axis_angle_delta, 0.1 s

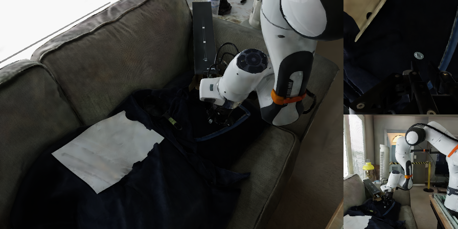R 544 -147 107, 32 -13 -94, -94 6 -33, 20. Camera 213 398 818, 46 -48 -74, -72 -69 0

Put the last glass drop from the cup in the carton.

position: 0.7 -0.3 -1.9; rotation: 0.43 -0.32 -0.84 0.3; gripper: 2.1
